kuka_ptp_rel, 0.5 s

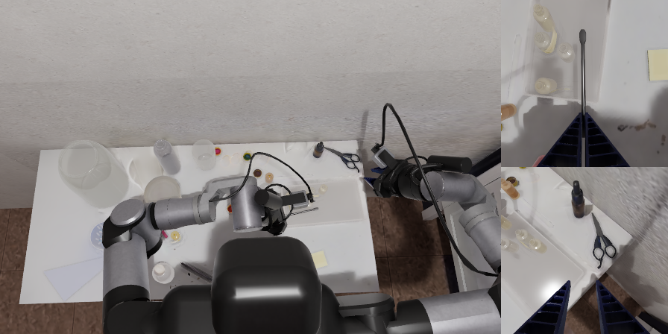R joints -24 -94 36 -99 -117 39 -137, 405 -357 113, 43 43 -80, 71 -71 0, 33. L joints -64 25 -60 -106 56 79 83, 302 -102 73, 9 -42 -90, -98 -19 -1, 6. Camera 42 -5 1254, 33 -1 -94, -4 -100 0

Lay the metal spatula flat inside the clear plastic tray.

R: GRIP(33.9)
L: PTP_REL {A1 -2.56, A2 -4.65, A3 -0.83, A4 10.12, A5 3.64, A6 -3.35, A7 10.44}
L: GRIP(0.0)
